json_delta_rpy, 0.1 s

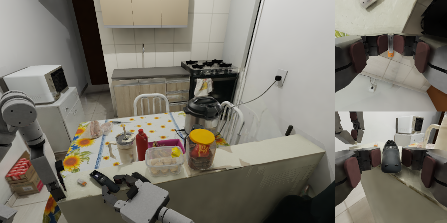R 533 262 20, 54 82 -17, 83 -55 -4, 40. L 482 451 18, 0 0 -100, -84 -55 0, 17. Base. Camera 52 0 666, 88 0 -48, 0 -100 0

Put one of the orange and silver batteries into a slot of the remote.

{"left": {"position": {"x": -0.1, "y": 0.6, "z": 8.1}}}
